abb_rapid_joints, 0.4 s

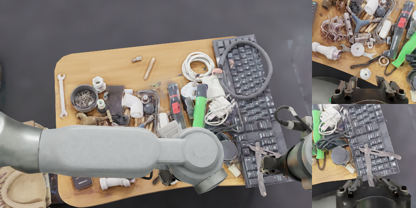R joints 32 12 -85 133 151 -15 64, 293 -241 92, 14 7 -99, -23 -97 -10, 27. L joints -17 -71 69 -113 -157 -32 -87, 316 -20 85, 12 6 -99, 42 -91 -1, 43. Camera 127 47 1009, 37 -5 -93, -12 -99 0
T_ROB_R: MoveAbsJ [32.0,12.1,-85.1,133.5,151.2,-14.9,64.0], vmax, fine, tool0;
T_ROB_R: g_MoveTo 26.8;
T_ROB_L: MoveAbsJ [-16.7,-71.2,68.6,-112.5,-157.5,-32.2,-86.8], vmax, fine, tool0;
T_ROB_L: g_MoveTo 43.0;

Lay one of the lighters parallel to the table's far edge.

T_ROB_R: g_MoveTo 27.8;
T_ROB_L: MoveAbsJ [-16.3,-69.2,64.3,-102.5,-163.7,-12.7,-81.5], vmax, fine, tool0;
T_ROB_L: g_MoveTo 43.2;
